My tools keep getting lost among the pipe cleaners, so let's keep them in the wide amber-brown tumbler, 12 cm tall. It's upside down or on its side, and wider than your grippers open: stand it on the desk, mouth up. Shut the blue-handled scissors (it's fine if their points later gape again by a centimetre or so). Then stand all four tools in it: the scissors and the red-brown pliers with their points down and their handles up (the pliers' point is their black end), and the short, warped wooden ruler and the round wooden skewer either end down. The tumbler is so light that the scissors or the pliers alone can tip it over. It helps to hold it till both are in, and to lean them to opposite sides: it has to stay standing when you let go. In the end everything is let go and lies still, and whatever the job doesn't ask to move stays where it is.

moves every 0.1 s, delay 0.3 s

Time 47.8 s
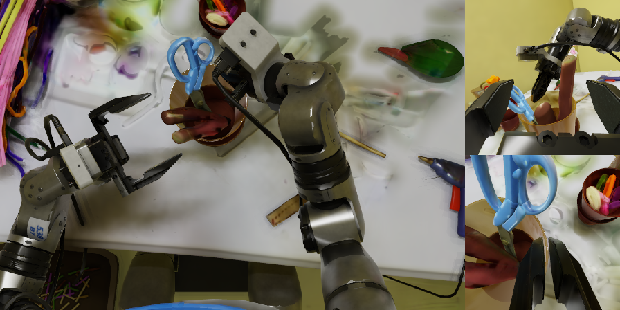C582 R504648300441572536561511578006e538627245 L486629275588476541545521413080e436634213

hold
hold
hold
hold
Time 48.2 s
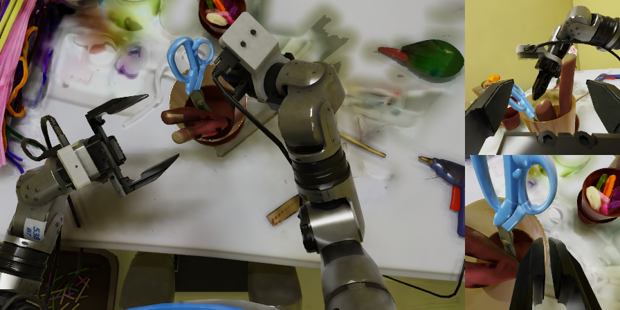C582 R504648300441572536561511578006e538627245 L485629275588477541545521413080e436634213

L500504500497497500500
L500507499494494500500
L502514498488488501500
L504519497484484501500
L506522497482482501500
L508522498482482500500
L512517503486486500500
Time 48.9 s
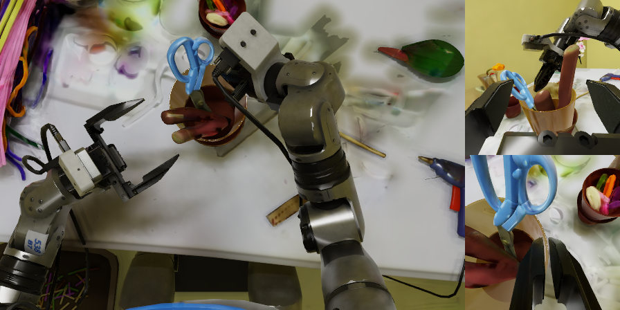C582 R504648300441572536561511578006e538627245 L484633275583482553555512417080e435633208

L516512508490490499500
L519507512494495499500
L521503514497499499500
L518501511
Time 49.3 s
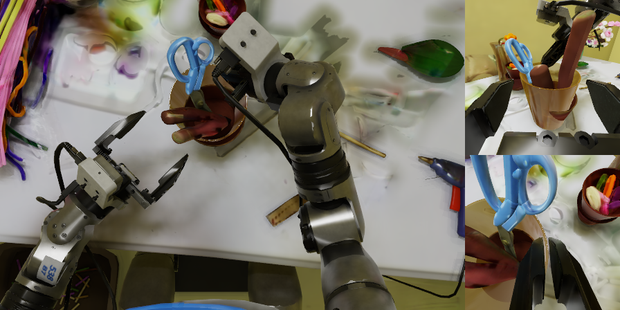C582 R504648300441572536561511578006e538627245 L485641275570496571571497429080e436633202

L514503508
L509504503499500500460
L507502501500500499460
L506501499500500499460
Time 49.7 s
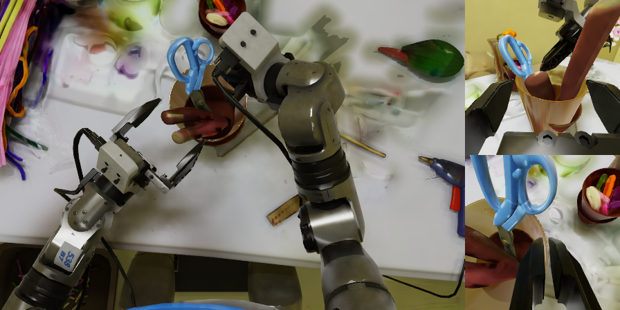C582 R504648300441572536561511578006e538627245 L490641280569498573572496431080e439636206

L505500500500500499460
L505500500500500499460
L505500500500500499460
L504500499
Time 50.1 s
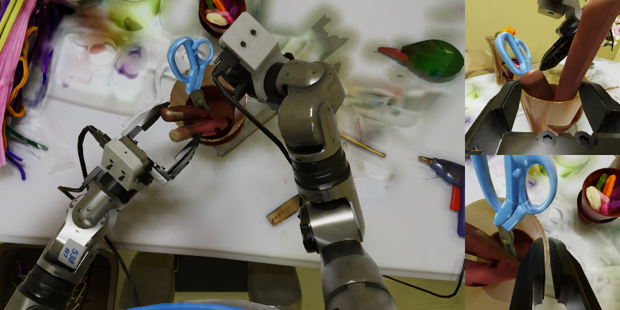C582 R504648300441572536561511578006e538627245 L491642281569499573572495431059e440637207

L503500499
hold
hold
hold
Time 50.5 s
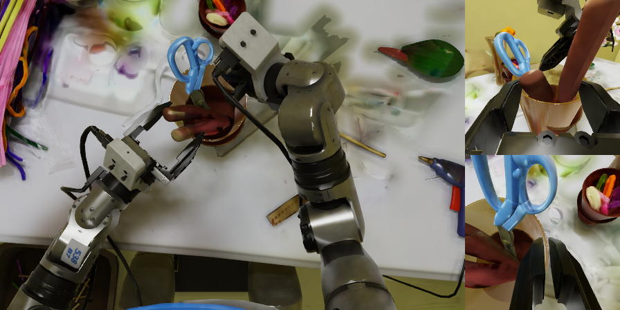C582 R504648300441572536561511578006e538627245 L492642281568498573573495432059e441637207

L501499500
L501498500
L502496499500498502490
L504494499501496504490
L507494498503493507490
L508494498504491509490
L510494498504489510490
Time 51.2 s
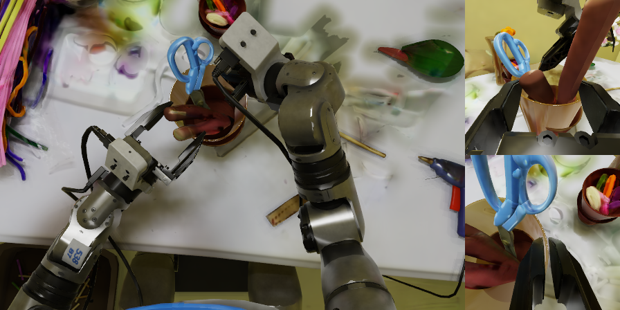C582 R504648300441572536561511578006e538627245 L493642281567499574574496433059e441637207

L510495499505488511490
L509496499505489511490
L509497500504490510490
L506498500503492508490
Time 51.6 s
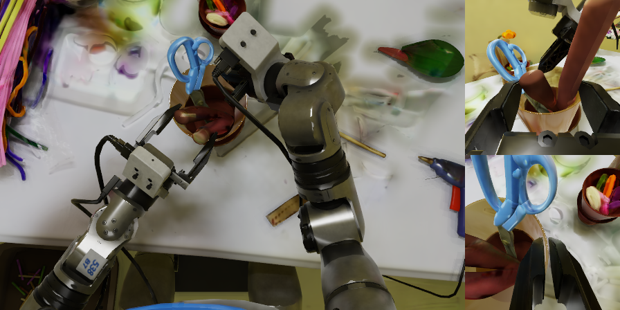C582 R504649300441572536561511578006e538627245 L496640280560503580580506440059e443638206

L504498500503493506490
L501499500502496504490
L499499501501497502490
L498498501
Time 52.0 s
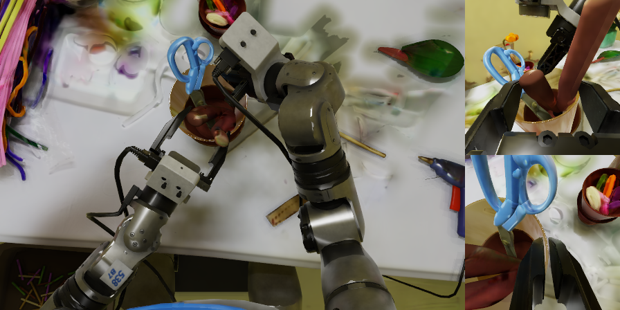C582 R504649300441572536561511578006e538627245 L500640280552505585584516448059e447640206

L498499501
L498499501
L498499500
L498499500
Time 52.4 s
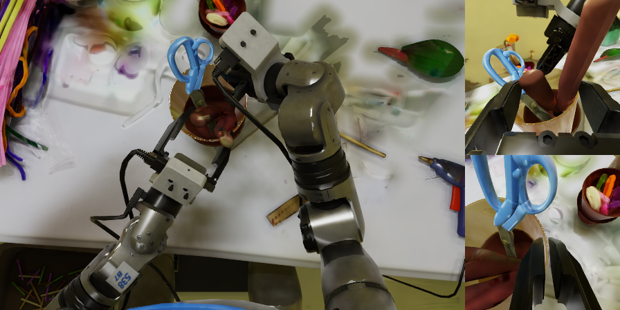C582 R504649300441572536561511578006e538627245 L501640280550506587585519450059e448641206

L498499500
hold
hold
L500499500500501500523
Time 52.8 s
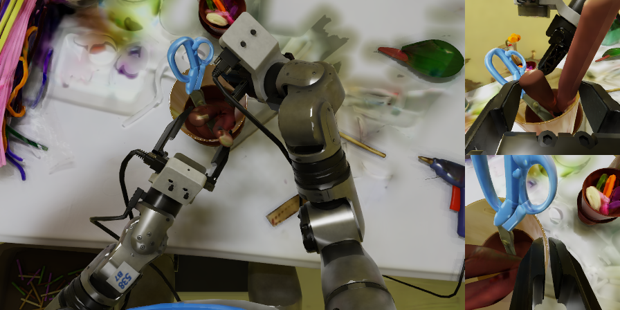C582 R504649300441572536561511578006e538627245 L500640280549506587585519451059e448641206

L500499500501501500523
L500499500500501500518
hold
hold
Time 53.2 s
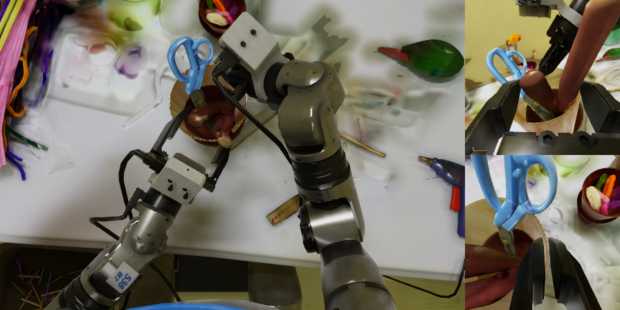C582 R504648300441572536561511578006e538627245 L500639280548506587585519452061e448641206

hold
hold
L498500496500502500500
L495498493500504500500
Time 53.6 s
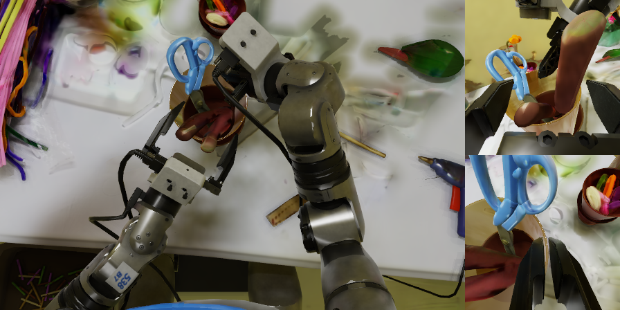C582 R504648300441572536561511578006e538627245 L500639280548505587585519451080e448641206

L489495486501509500500
L485493481501513499500
L483491478501516499500
L483488478501516498500
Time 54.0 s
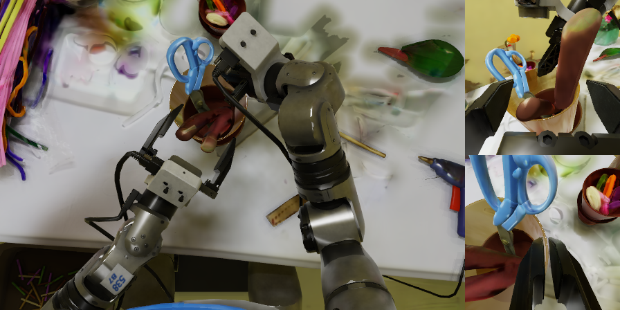C582 R504648300441572536561511578006e538627245 L499639279550506586584519449080e446640205

L486489483501512498500
L489490489501508498500
L494493495501504499500
L496497498
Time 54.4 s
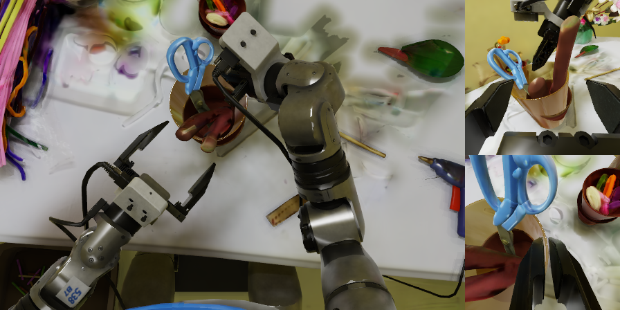C582 R504648300441572536561511578006e538627245 L493638270566507574572519434080e435632201

L498499500
L498501500
L498501500
L498501500
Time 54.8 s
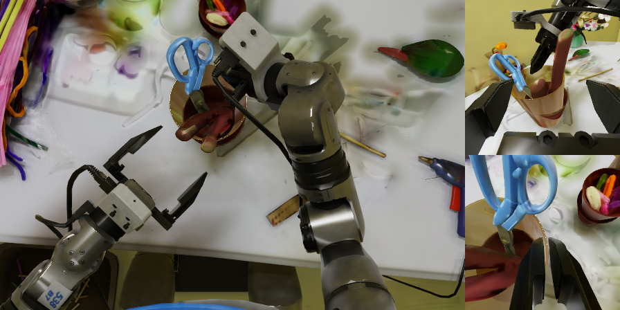C582 R504648300441572536561511578006e538627245 L491635268570505571569519430080e432629199

hold
hold
hold
hold
R500500500500500500509 L493498499
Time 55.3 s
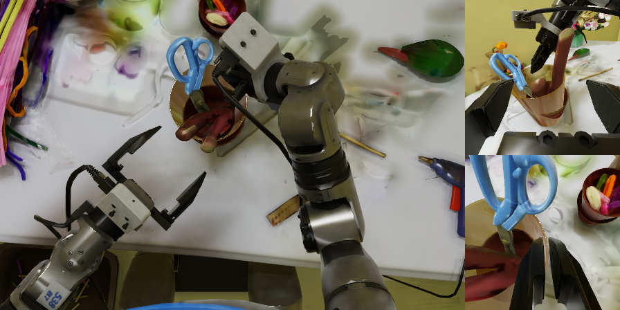C582 R504648300441572536561511578006e538627245 L491636268570505571569519430080e432628199

R500499500 L487496498
R500499500500500499514 L474492497
L464487496
R500498501500500500496 L450483496
R499497501501500500492 L441479497
R499497501 L442478498503499499500
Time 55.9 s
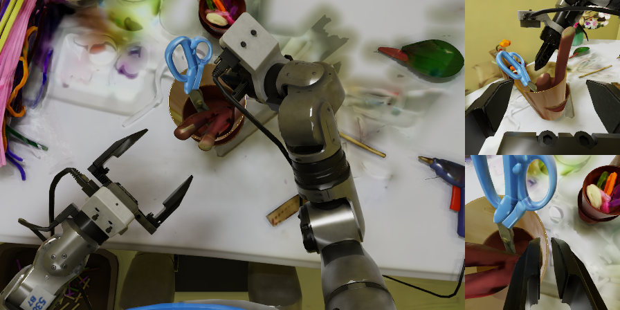C582 R504649300442573536562511578015e538627245 L485635267571507570568518429080e429623197

R499496502501500500505 L446478500504498499500
R499497501501499500509 L459483501504498499500
R499497501500500500507 L469488501503498500500
R501494500 L482493502
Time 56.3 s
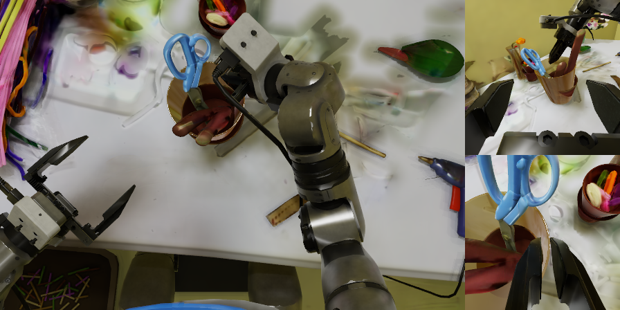C582 R504649300442573536562511578010e538627245 L467630264571507570568517429080e424611191

R502489500 L489498502
R504483499 L494500502
R504478499 L495501502
R507479499499499498500 L495501502
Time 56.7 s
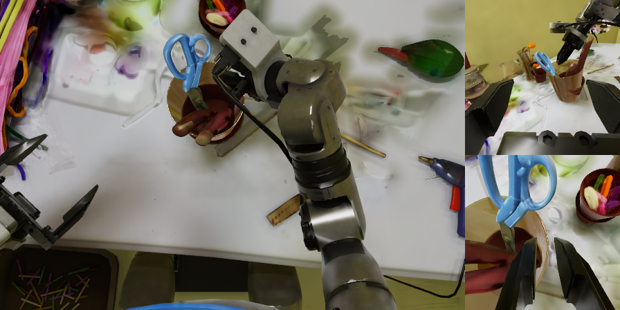C582 R504647300442573536562511578018e539626246 L459626264571504570569518429080e424608190

R508482498497498496500 L495501502
R518491496494497490500 L496500501
R525498494491497486500 L497500501
R539506491488496481508
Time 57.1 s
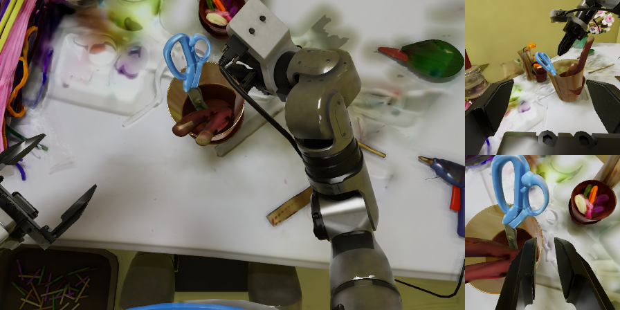C582 R507640300443574536561509578018e542622249 L458626264571504570569518430080e424608190

R547510489486495478508
R552518487484494476509e527469502
R550523486484493476505e521473501
R543530483484493476500
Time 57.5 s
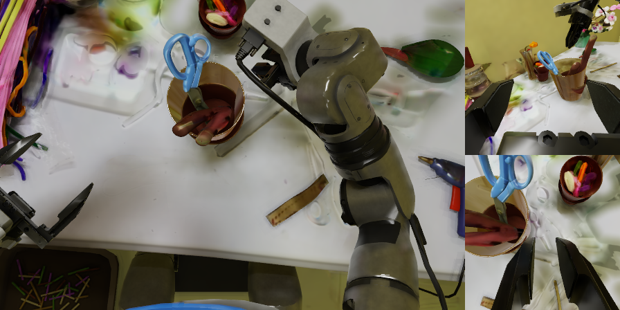C582 R518639299458587526560504580023e549613252 L457626264570504571569519430080e424608190

R537535482484494475500
R531537483485494474500
R528538484486495473500
R522535487489496476500
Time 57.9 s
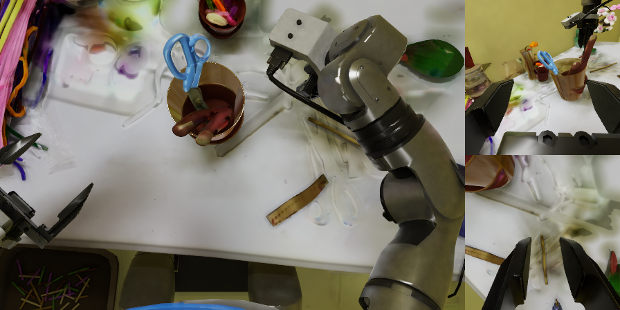C582 R535647293486599506553502585029e555605253 L457626264570504571569519430080e424608190

R520529491491497478500e479503507
R515520496494498484500e482499507
R511514497495500489500
R508508498497501494500
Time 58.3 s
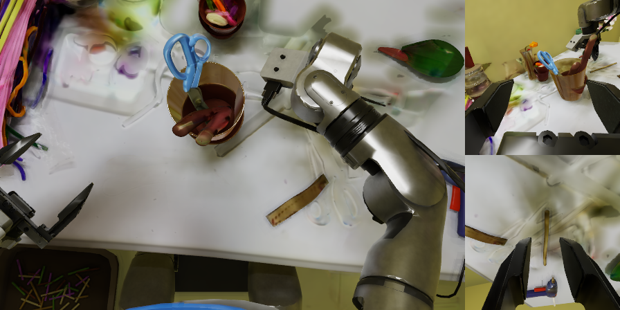C582 R542661287516598490546502589029e550607255 L457626264570504571569519430080e424608190

R506502501499502497500
R504499502
R502499502
R501498502
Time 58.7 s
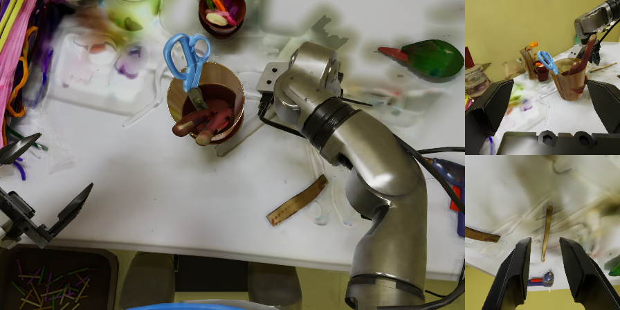C582 R544666285528595484543502590029e545608256 L457626264570504571569519430080e424608190

R501498502
hold
hold
hold
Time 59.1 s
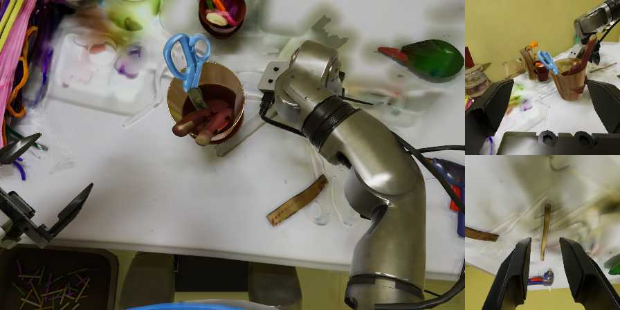C582 R545666286529595484544502590029e545608256 L457626264570504571569519430080e424608190

hold
hold
R500505500
R500509500501501500500
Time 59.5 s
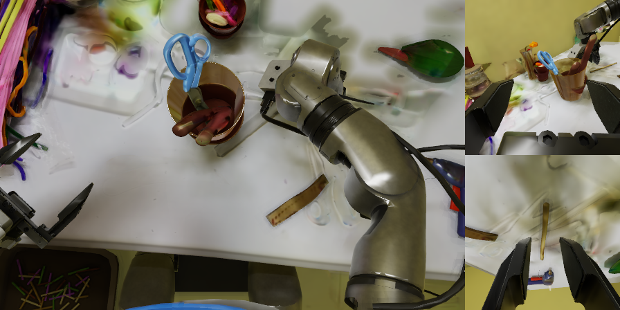C582 R545666286529595484544501590029e544608256 L457626264570504571569519430080e424608190

R500517501
R501524500500502501500
R503525500
R505523500500503500500
R505516500
